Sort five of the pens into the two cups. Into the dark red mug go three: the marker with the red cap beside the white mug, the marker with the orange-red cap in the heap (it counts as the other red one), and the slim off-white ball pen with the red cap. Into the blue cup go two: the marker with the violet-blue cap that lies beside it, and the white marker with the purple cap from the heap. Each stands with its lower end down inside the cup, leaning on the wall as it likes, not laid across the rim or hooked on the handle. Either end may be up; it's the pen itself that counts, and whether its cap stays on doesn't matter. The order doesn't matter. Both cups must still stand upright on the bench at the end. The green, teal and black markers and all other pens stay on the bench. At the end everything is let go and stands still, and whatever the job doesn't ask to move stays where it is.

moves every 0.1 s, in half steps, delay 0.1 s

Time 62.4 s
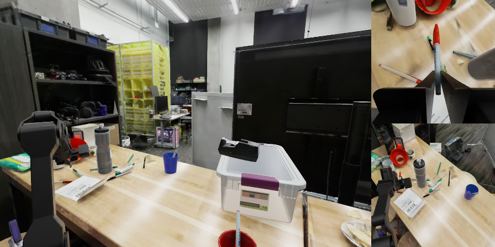C511 R360587450483578560588484544007

R642422442503486457494
R647428427500484454494
R647434412498484453494
R641442400496484453494
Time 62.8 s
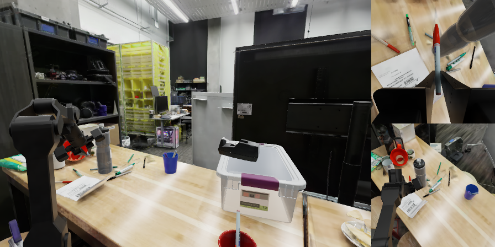C511 R388571437500580560574460553007

R630452392492486453494
R617464388489486457494
R602474390487486460494
R588482396488486465494
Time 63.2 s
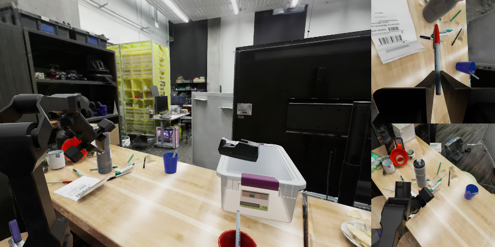C511 R414561416517581556553444564007

R571490407489488469494
R554494423489490476494
R538498441491492482494
R522500465495496490494
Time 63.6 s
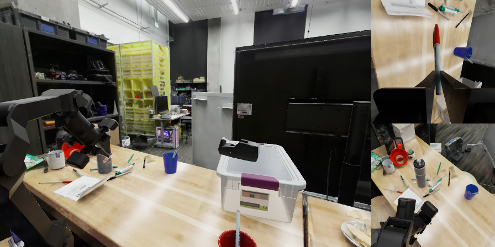C511 R427559398528581552536441572007

R509502486
hold
hold
hold
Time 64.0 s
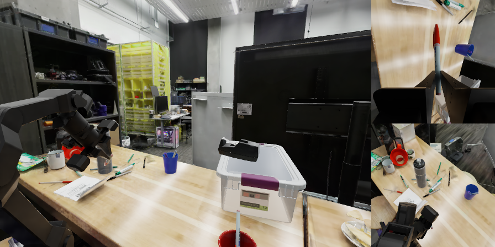C511 R429559395530581551533441574007

hold
R504498501
R515494505499500496494
R531490508497502491494
R548486513495504488494
R567484515494506486494
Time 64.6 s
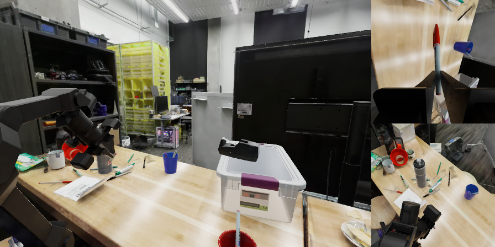C511 R433557396533580550532441574007

R584482514491506482494
R598480508488508479494
R611478501486508479494
R624478491481510479494
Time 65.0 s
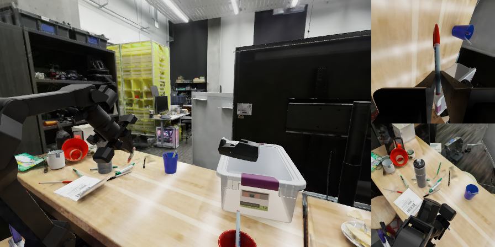C511 R451554398545579542529442576007

R634478480479510479494
R643478465478512478494
R647478448475512480494
R648480431472512483494
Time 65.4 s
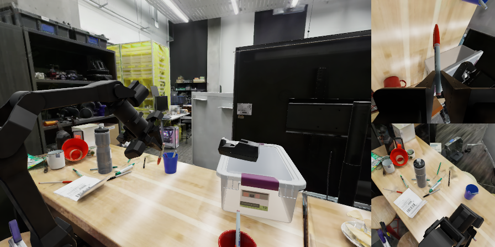C511 R479550393558577527528450582007

R645484412469514484494
R638486401468512488494
R628486387468512490494
R616488379469512492494
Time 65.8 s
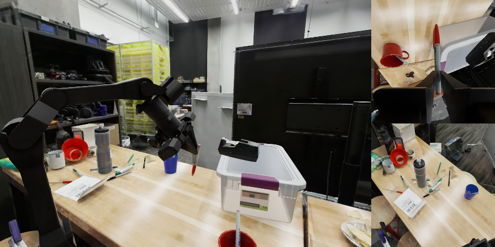C511 R507547374566574506531465589007

R600490376470512495494
R585494378473512498494
R568494383475510500494
R552496397479508502494
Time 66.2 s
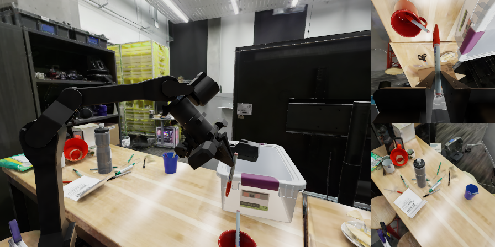C511 R527545349568572487537482591006

R540496414483506501494
R527498435487506502494
R516500463493502502494
R506500487
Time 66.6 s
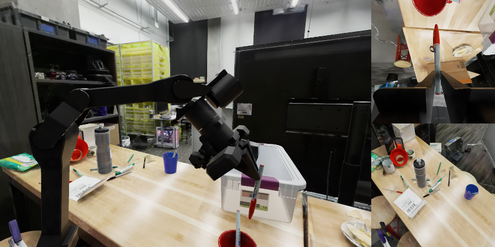C511 R534545333566571476541492591006

hold
hold
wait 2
R501512503497498501494
R503524505
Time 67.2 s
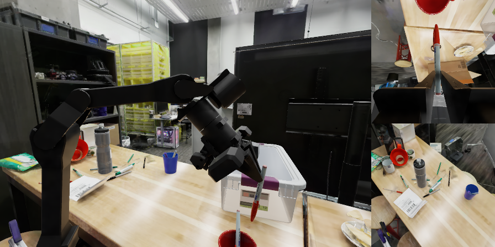C511 R534545332566571476541492591006

R504530508497496503494
R504528508497494503494
R503526505495496503494
R502526507497496501494
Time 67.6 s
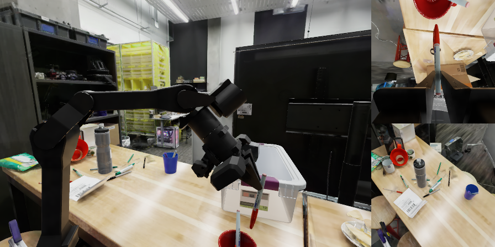C511 R535551334565572476538496592006

R504526508497496501494
R504528508497496503494
R504528508497494503494
R502526507497496503494
